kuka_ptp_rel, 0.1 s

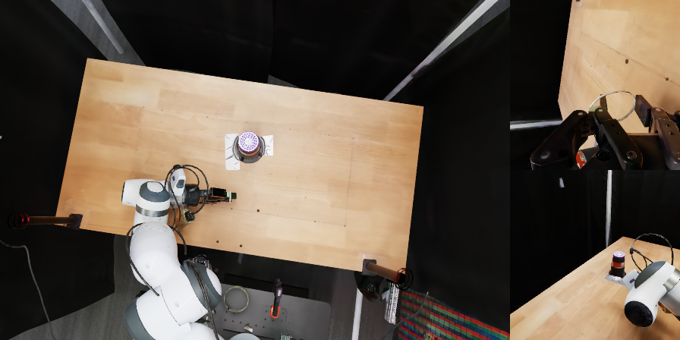R joints 43 44 -4 -107 -51 98 53, 484 138 64, 14 -91 -39, -23 35 -91, 41. Camera 423 47 1582, 11 2 -99, 18 -98 0

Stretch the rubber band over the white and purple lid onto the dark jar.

PTP_REL {A1 -1.01, A2 0.02, A3 1.13, A4 0.04, A5 -0.64, A6 -0.48, A7 -11.32}
GRIP(39.9)
